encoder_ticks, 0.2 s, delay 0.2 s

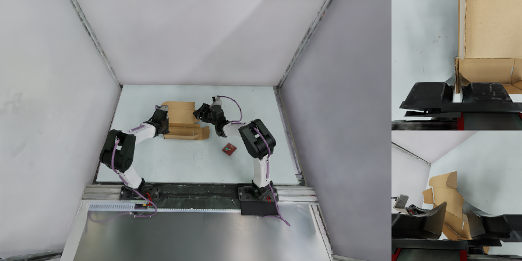R joints 31 116 62 34 -3 44, 452 3 96, 78 52 -34, 19 -73 -66, 53. L joints -19 97 51 -7 -11 -13, 372 208 45, 62 -1 -78, -3 -100 -1, 8. Camera -179 2 985, 50 2 -87, 1 -100 -1
2397,3367,2753,2432,2019,2550,53,1836,3153,2632,1964,1925,1899,8

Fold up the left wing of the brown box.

2397,3367,2754,2432,2017,2551,36,1836,3153,2632,1964,1925,1899,1
